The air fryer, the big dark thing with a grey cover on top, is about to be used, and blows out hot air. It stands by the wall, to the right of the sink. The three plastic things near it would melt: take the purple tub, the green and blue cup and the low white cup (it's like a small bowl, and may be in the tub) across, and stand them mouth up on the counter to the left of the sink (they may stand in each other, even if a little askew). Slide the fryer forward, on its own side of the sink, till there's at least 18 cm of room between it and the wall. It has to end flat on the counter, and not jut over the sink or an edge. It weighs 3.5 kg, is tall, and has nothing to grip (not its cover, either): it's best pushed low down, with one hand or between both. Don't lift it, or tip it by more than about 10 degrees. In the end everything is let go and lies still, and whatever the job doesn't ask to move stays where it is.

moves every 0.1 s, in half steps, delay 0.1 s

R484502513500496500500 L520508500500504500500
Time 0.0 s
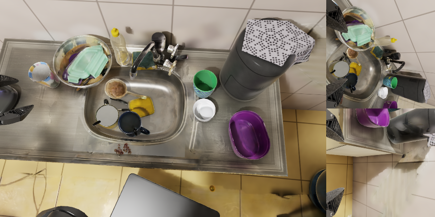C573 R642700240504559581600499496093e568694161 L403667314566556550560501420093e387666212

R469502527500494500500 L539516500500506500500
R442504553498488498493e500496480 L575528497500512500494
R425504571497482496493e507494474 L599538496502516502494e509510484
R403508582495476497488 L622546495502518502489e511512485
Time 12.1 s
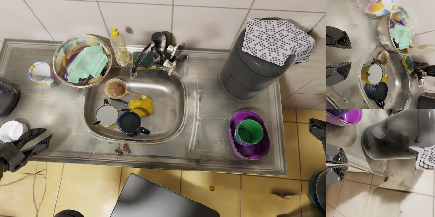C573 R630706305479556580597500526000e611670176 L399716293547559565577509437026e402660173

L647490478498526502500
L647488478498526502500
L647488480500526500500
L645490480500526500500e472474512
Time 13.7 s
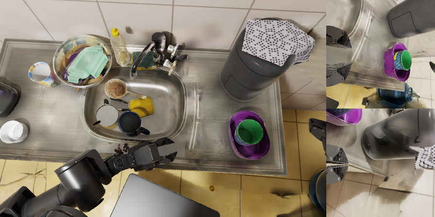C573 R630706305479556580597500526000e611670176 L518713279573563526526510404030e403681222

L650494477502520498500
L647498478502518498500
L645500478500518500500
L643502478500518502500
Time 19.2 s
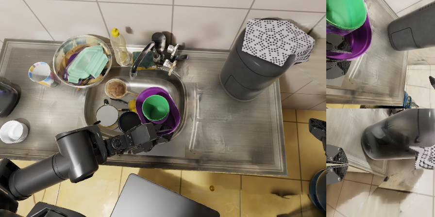C573 R630706305479556580597500526000e611670176 L505712295571562533534510407008e389667232

L359504527500480502493
L355504528500480502493
L352508525498478502493
L352506525500476502493
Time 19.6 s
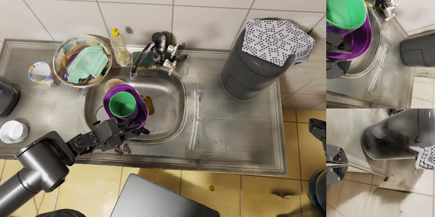C573 R630706305479556580597500526000e611670176 L477712300567562541545510411008e382656210

L355508518500476502493
L354508514498476502493
L353508512498476502493
L354506514500476502493e525498442
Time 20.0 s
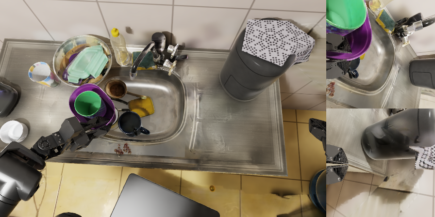C573 R630706305479556580597500526000e611670176 L449713303560562550558510419008e383651193

L358508513500476500493e524506456
L362506514500476500493
L372514512500480500493
L380520511500480500493
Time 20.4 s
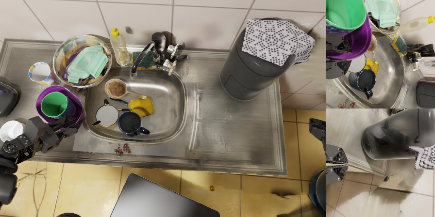C573 R630706305479556580597500526000e611670176 L421715306551563559569510428008e387651185

L418544507500486500493
L458562505502492500493
L488560500e512532508
L498544500
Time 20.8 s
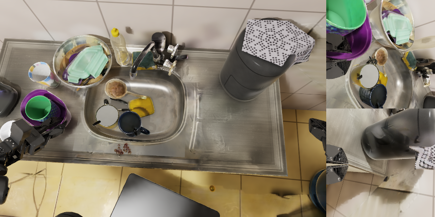C573 R630706305479556580597500526000e611670176 L407724307546563563575511434008e388654185

L502520502500500498519
L500510502500500500519
L498502502500500500516
L500500502500500500506
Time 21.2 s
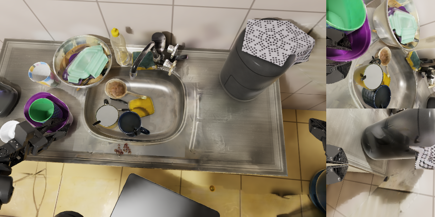C573 R630706305479556580597500526000e611670176 L407728307546563563575511434023e389656186

hold
hold
hold
L502480491
L505458485
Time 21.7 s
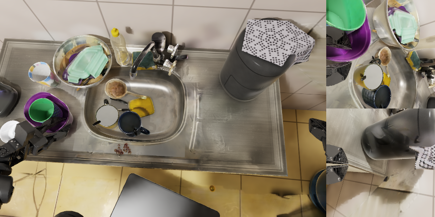C573 R630706305479556580597500526000e611670176 L407728307546563563575511434026e389656186

L510424488
L511400494
L549406510508508507500
L585424523513514514500
